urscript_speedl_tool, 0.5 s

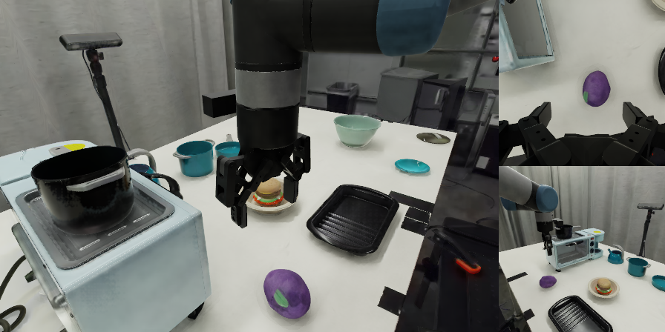R 18 243 332, -1 100 -1, 80 1 60, 85. Camera 442, -1 46 89, 100 3 0

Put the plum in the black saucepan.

speedl(in_tool([-0.003, 0.003, 0.066, 0.00, 0.00, -0.01]), a=5)
rq_move(0)
